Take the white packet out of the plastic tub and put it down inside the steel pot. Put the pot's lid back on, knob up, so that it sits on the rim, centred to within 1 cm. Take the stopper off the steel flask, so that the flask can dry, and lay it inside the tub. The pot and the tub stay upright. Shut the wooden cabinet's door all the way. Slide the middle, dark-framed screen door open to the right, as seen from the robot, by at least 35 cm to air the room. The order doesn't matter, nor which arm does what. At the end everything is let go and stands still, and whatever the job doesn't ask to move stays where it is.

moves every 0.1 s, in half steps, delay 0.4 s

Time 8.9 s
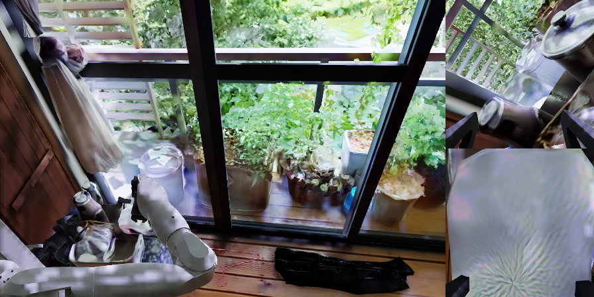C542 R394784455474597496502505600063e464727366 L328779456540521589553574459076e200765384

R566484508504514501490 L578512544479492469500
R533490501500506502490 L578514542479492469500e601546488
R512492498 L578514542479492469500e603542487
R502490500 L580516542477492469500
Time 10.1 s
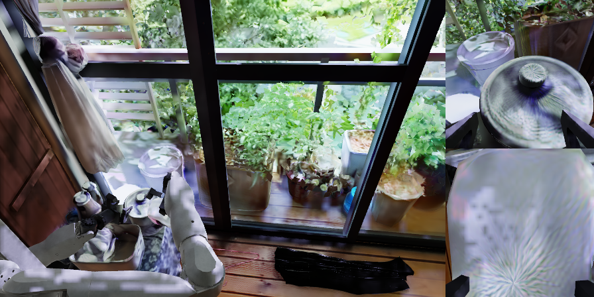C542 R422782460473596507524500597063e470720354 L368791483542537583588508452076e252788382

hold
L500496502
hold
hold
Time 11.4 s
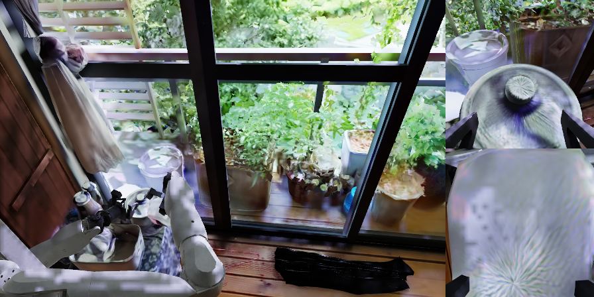C542 R422781460473596507524500597063e470720354 L373792487543538582589501454076e260788383

L522512533
L520510525
L515506518
L512506512
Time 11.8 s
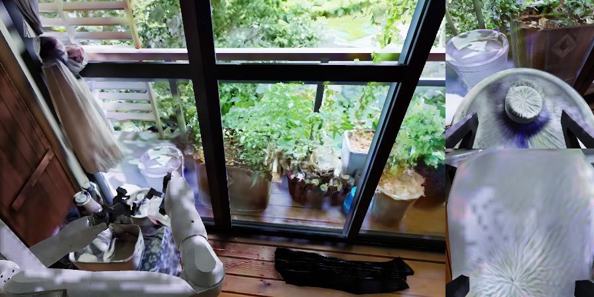C542 R422781460473596507524500597063e470720354 L376795494543538582589501454076e264787387

L509502505500500500460
L506500499500500500460
L506500497500502500460
L504500497500502500460
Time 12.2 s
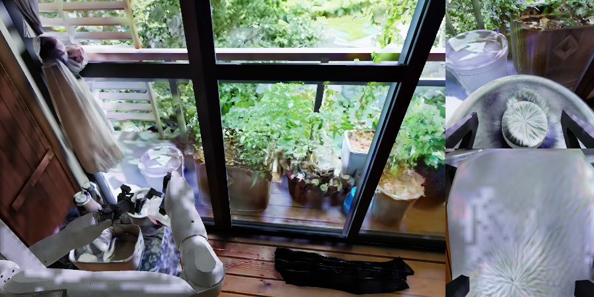C542 R422781460473596507524500597063e470720354 L378798499543538582589501454076e267786391

L502500500500500500461
L504498497500500500461
L502500498500500500461
hold
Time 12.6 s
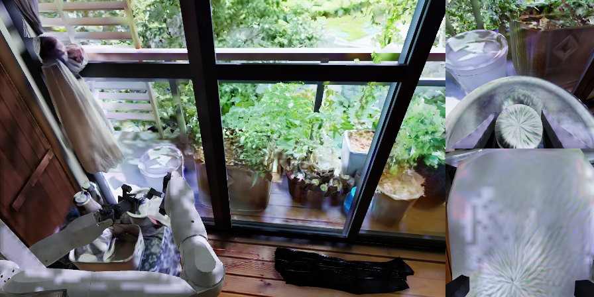C542 R422781460473596507524500597063e470720354 L379798500543538582589501454040e268785391

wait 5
L502488500
L502480500
L498464498
L496450499
L480444489
L462450480
L437466460
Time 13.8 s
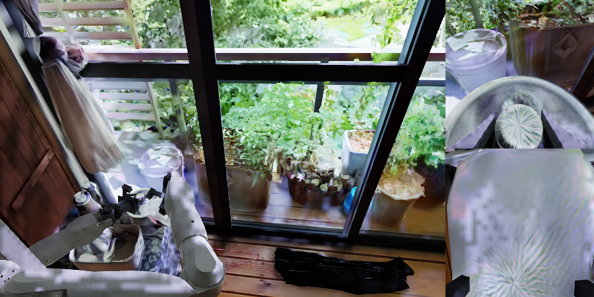C542 R422781460473596507524500597062e470720354 L379797499543539582588501453040e268785391

L416486447
R484500515 L406496432
R468500527 L401496429
R440502552 L401492429
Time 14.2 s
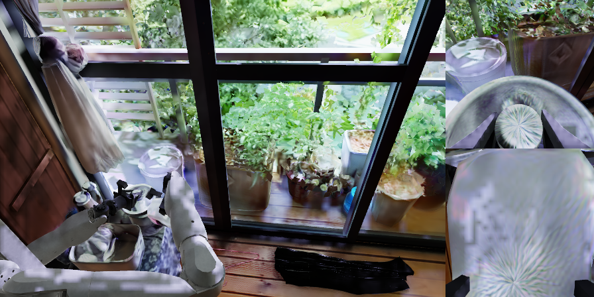C542 R422781460473596507524500597062e470720354 L377786495544537582588501453040e264786389

R418500568 L401492429
R402498581500498500490 L408492432
R396498586500498498490 L415492437
R395496592 L434494452
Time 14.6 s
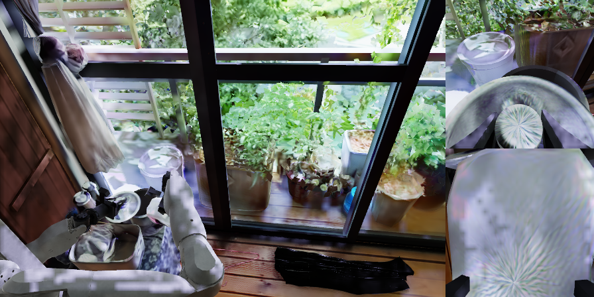C542 R420781462473596506525501597062e469722357 L360784482544538582588500453040e248788379

R393494592 L448494464
R398494585502498498490e425528599 L469494485
R404494580e426522593 L487494496
R419498564 L496494503
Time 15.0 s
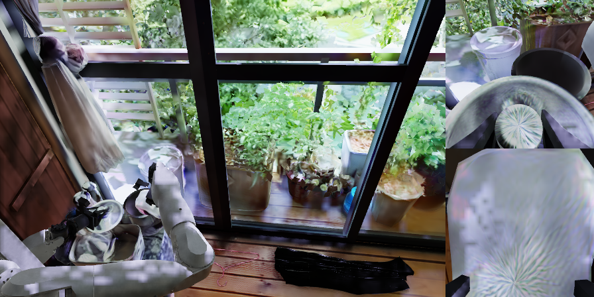C542 R404782476474597505525501597062e460729374 L343782469543538582588501453040e231787368

R439496548 L499494504
R470498525 L499494504
R491498509 L499494504
L496494503
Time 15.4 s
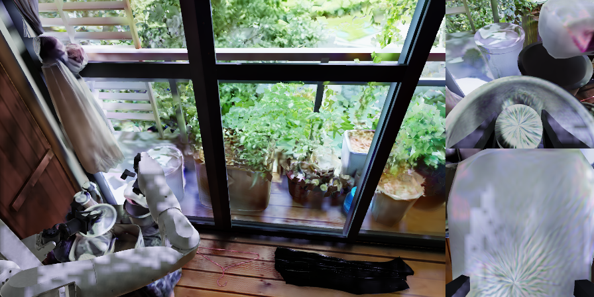C542 R387782492475597506524501597062e448734391 L338783465543539582588501453040e225785364

L498496502
L498496502
hold
hold
